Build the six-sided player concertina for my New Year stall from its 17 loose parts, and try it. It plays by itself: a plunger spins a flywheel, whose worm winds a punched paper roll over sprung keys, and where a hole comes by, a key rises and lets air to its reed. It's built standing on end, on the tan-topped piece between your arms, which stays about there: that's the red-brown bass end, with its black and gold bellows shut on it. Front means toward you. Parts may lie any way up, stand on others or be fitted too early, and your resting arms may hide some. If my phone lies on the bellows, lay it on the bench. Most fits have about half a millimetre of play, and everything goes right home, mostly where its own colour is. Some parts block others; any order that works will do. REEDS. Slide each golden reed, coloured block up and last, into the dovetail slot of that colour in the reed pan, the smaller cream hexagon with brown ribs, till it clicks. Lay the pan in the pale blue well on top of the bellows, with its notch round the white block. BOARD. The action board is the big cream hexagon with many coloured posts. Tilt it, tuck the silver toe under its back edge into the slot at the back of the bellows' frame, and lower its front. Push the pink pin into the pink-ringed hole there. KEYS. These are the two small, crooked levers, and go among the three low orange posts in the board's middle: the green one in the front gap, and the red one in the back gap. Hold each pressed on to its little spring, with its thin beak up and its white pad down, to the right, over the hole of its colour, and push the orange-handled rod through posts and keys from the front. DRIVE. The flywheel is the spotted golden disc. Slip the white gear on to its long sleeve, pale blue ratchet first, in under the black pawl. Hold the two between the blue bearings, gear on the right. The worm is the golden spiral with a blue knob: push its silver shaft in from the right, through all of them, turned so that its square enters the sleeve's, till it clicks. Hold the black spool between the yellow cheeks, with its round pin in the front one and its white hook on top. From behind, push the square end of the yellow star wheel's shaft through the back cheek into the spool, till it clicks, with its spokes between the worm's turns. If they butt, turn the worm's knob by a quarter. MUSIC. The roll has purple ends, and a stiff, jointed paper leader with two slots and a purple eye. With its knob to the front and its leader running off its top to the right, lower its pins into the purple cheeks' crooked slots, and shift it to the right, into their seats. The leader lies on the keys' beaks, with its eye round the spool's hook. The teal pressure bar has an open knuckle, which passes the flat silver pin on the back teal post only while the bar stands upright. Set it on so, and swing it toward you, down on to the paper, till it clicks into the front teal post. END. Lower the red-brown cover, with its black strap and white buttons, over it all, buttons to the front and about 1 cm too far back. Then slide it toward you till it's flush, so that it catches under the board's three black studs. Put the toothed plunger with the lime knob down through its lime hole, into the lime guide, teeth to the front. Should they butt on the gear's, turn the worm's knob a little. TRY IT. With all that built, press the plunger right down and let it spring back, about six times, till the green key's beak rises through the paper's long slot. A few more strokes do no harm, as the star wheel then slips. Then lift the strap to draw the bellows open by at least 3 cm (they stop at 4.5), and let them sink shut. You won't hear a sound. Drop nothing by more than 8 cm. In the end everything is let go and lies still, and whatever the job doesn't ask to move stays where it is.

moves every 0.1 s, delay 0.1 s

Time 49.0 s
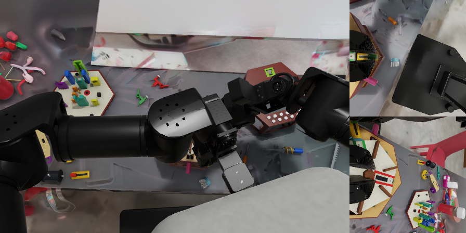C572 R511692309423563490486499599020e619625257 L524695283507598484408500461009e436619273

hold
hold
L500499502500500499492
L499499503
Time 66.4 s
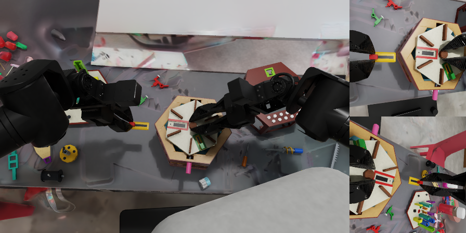C572 R511692309423563490486499599019e619625257 L472693309537593496492499400010e398606249

L513499506
L509501504501501501492
L508503503
L509504502500501501492e508508505
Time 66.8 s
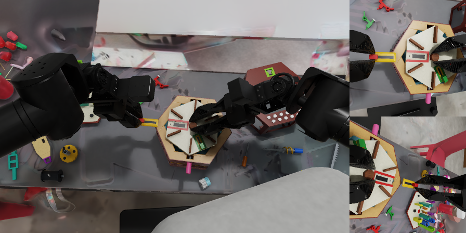C572 R511692309423563490486499599019e619625257 L478693311536593496489500401010e402607253

L507503502e507508504
L506503501
L504502502
L503502503500500501492
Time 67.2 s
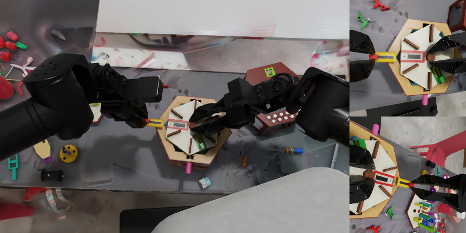C572 R511692309423563490486499599019e619625257 L481694311535593495488499401010e404610255

L503502503
L504502502
L501501502
hold
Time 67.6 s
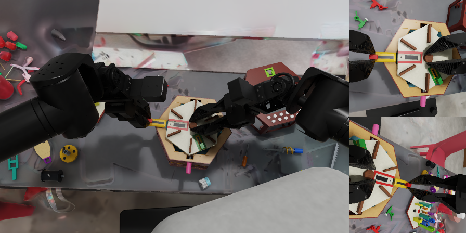C572 R511692309423563490486499599019e619625257 L483695312535594495488499401010e405610256

L498500502
L498500502
L498500502
hold
hold
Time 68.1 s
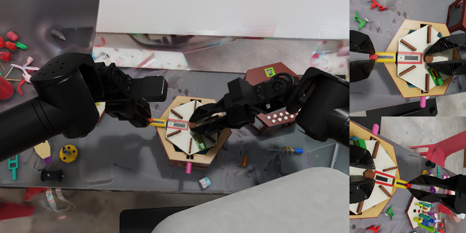C572 R511692309423563490486499599019e619625257 L482695312535594495488499401010e406610256

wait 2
L501500499501501500492
L503500499
L503500498
L503500498
L502500499
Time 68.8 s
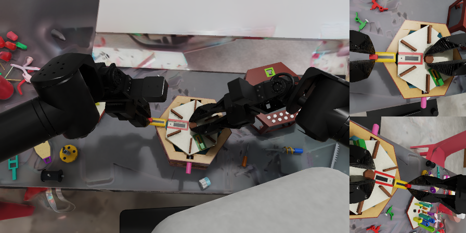C572 R511692309423563490486499599019e619625257 L483695312534594496488500401010e406610257

L502500499
L502500499
L502500499
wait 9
L501500500500501501492
hold
L502499499
L502500499
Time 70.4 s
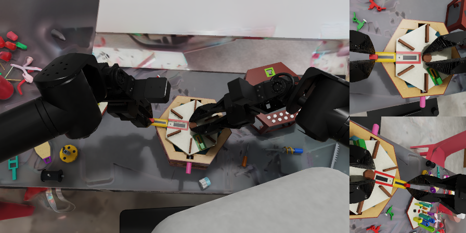C572 R511692309423563490486499599019e619625257 L484695312534594495487500401010e406610257

L504500499
L504500499
L504500499
L506500499
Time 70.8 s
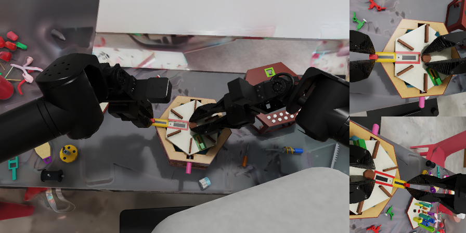C572 R511692309423563490486499599019e619625257 L484695312534594495487500401010e407611257

L505499499
L504499499
L504499499
L503500499
L503500499
L503500499
L503500499
L503500499
L503500499
L503500499
L503500499
L503500499
L503500499
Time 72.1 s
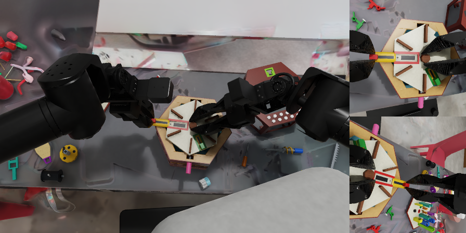C572 R511692309423563490486499599019e619625257 L485695312533594495487500401009e407611258

L501500500
hold
hold
L504500499
L509500498
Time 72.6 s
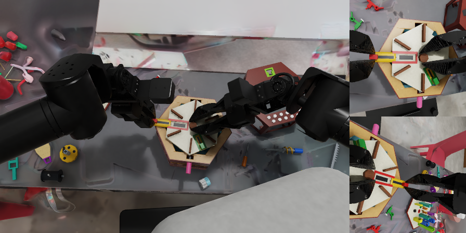C572 R511692309423563490486499599019e619625257 L486695312534594495487500401010e408611258

L512500498
L513500498
L513500498
L516500497
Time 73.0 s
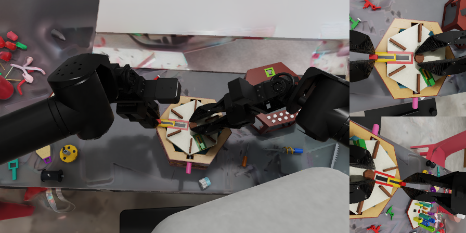C572 R511692309423563490486499599019e619625257 L489695311533594495488499401009e409612260

L514500497
R498500499 L516499496
R497500498 L518499495
R497500498 L520499494501503499492
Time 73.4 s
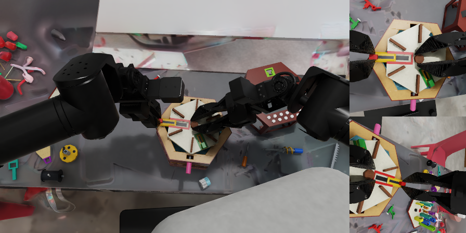C572 R512692309424564490487499599019e620625257 L490695312532595496489499401009e411612261

R496500498 L519499494501503498492
R495500498 L520500494500503498492
R495500497 L516500494
R496500497 L509500495
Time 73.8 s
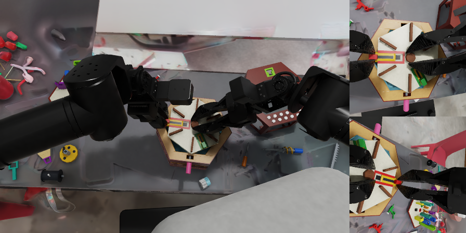C572 R512692309424564490487499599019e620625257 L495695311533594496487501401010e413613262

R497500498 L505501497
R497500498 L505501497
R497500498 L503501497
R497500498 L501501497
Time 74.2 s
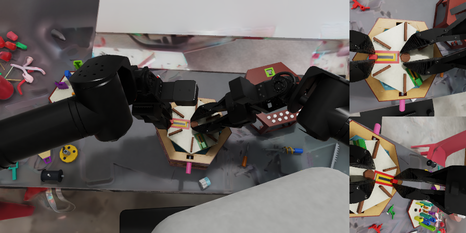C572 R512692309424564490487499599020e620625257 L497694311533594496487501401010e415614263

R497500498 L500501498
R497500498 L500501498
R497500498 L500501498
R497500498 L500500498
R497500498
R497500498
R498500498
R498500498
R498500498
R498500498
R498500498
R498500498 L499500500
R498500499 L497501501
R498500499 L496501502
R498500499 L497501502
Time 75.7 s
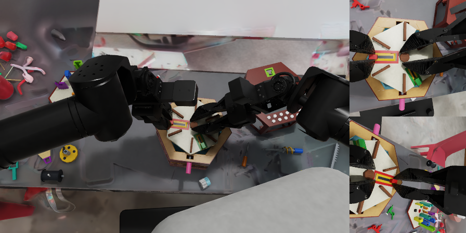C572 R511692309424564490486499599020e619625257 L497695310533594495486500401010e415614263

L497501502
L498501502
L498501502
L498501502
L498501502
L498500502
L498500502
L498500502
L498500502
L498500502
L499500501
L499500501
hold
L501500501
L503500500
L504500499
L505500498
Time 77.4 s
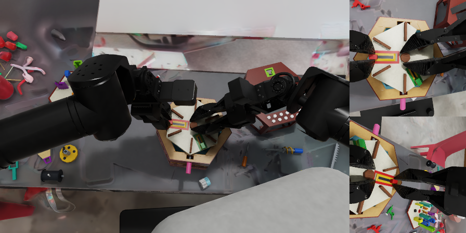C572 R511692309423564490486499599020e619625257 L497695311533594495487499401010e414614263

L505500499
L505500499
L505500499
L505500499
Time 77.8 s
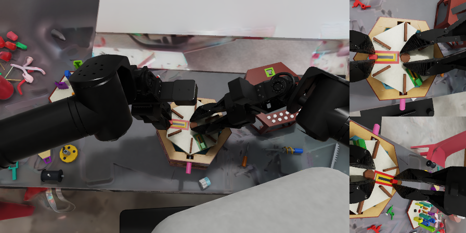C572 R511692309423564490486499599020e619625257 L497695310532595495487499401010e415614263

L505500499
L505500499
L504500499
L503500499
L502500499
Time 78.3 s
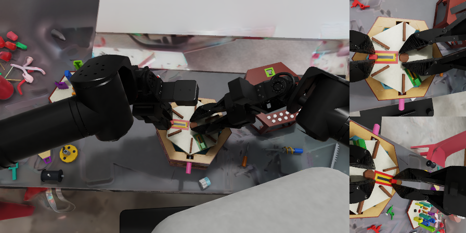C572 R511692309423564490486499599020e619625257 L497695310533594495487500401010e415614264

L502500499
L502500499
hold
L502500499
L502500499
L502500499
L502500499
L502500499
L502500499501500499514
L502500499501500499506
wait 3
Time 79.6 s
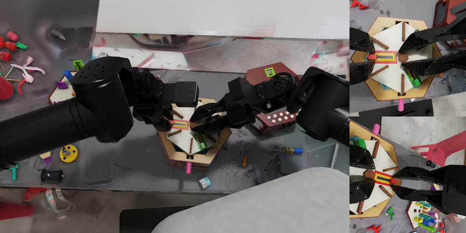C572 R511692309423564490486499599020e619625257 L498695310533594496487500401016e415614263

hold
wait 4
L493485502
L486470504
L476478512500498501500
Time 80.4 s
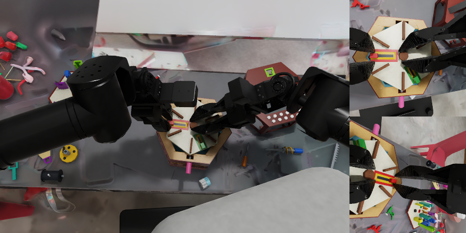C572 R511692309423564490486499599020e619625257 L496692310533594495487500401016e413613263

L470494517500497502500
L465505517500497503500
L464506518500497503509
L464507518500497503509
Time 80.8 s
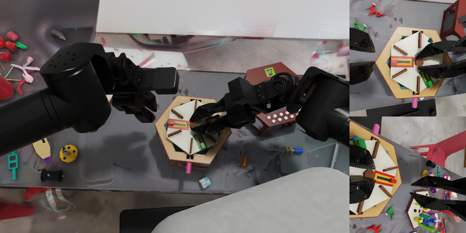C572 R511692309423564490486499599020e619625257 L485688315532595496489499401016e408609260

L464508519500497503507
L477505512500498502500e496502495
L477505512500497502519e497503495
L473506514500497502518
